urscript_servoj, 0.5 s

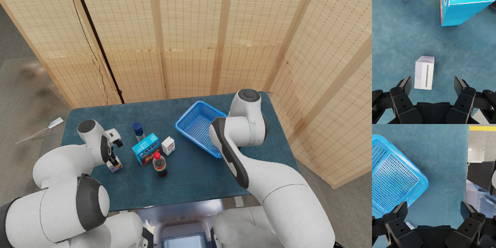R joints 1 -41 -1 -153 0 113 44, 336 -249 320, 2 1 -100, -100 -2 -3, 85. L joints 14 -13 -3 -159 -2 149 25, 385 327 150, 5 0 -100, -83 -55 -4, 69. Camera -97 -27 1148, 55 -3 -83, -7 -100 -1
servoj([0.0158, -0.7204, -0.0142, -2.6697, 0.0025, 1.9767, 0.7685]) # right
rq_move(0) # right
servoj([0.2519, -0.2186, -0.0511, -2.7708, -0.0393, 2.5944, 0.4314]) # left
rq_move(48) # left

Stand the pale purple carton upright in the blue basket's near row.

servoj([0.2691, 0.0010, -0.0199, -2.7028, -0.0020, 2.7027, 0.5281]) # left
